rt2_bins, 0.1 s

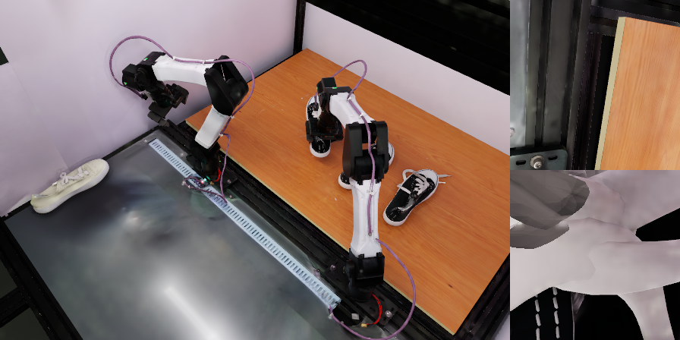R 301 87 84, 16 22 -96, 74 -68 -3, 64. L 6 484 137, 37 17 -92, 91 13 39, 88. Camera -504 -418 1026, 45 46 -76, 71 -70 0

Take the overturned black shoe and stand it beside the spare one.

0 127 128 123 128 128 100 181 105 133 128 134 137 153 0
